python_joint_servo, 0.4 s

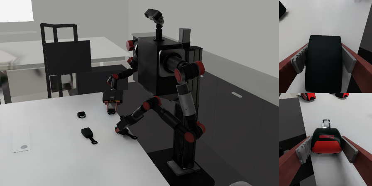R joints 87 -43 -110 -108 87 47 -59, 295 -212 19, 34 75 -57, 91 -41 0, 51. L joints -78 -77 151 -133 3 71 2, 329 86 21, 33 -62 -71, -89 -46 0, 50. Torso joints 491. Base. Camera 833 1663 855, -35 -87 -34, -93 37 0
right.servo_j([1.513, -0.749, -1.929, -1.885, 1.510, 0.815, -1.027])
right.gripper.move(0.051)
left.servo_j([-1.360, -1.337, 2.640, -2.323, 0.054, 1.236, 0.039])
left.gripper.move(0.050)
torso.move(0.491)
base.move(0.000, 0.000, 0.000)

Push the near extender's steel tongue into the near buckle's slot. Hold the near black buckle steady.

right.servo_j([1.725, -0.850, -2.003, -1.824, 1.480, 1.006, -1.004])
right.gripper.move(0.010)
left.servo_j([-1.390, -1.318, 2.605, -2.317, -0.062, 1.227, 0.118])
left.gripper.move(0.008)
base.move(0.000, 0.000, -0.002)
